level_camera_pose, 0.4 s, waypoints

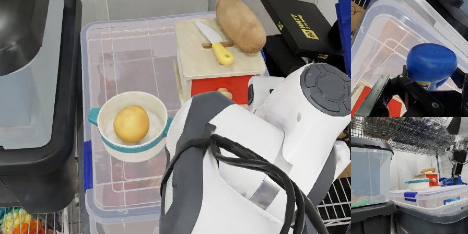R 105 722 447, -18 94 28, -70 8 -71, 72. Camera 1009, 0 79 61, 100 0 0
R526680362482594528430508429072

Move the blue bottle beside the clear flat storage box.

R527682361481593532429510430032
